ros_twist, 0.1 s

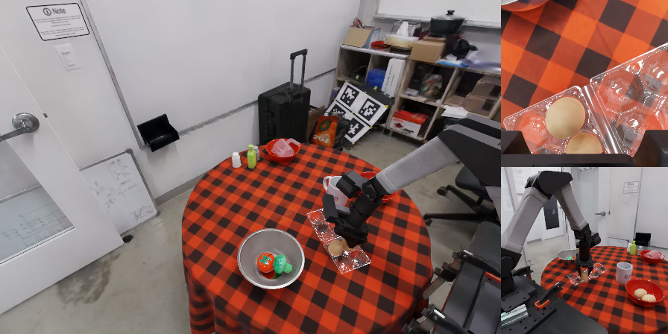R 363 -37 51, 22 24 -95, 66 -75 -4, 37. Camera 218 494 747, 59 -51 -63, -68 -73 -5

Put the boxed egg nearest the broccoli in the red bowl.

twist: {linear: {x: -0.006, y: 0.002, z: 0.001}, angular: {x: -0.01, y: -0.11, z: 0.00}}
gripper: {position: 0.000}
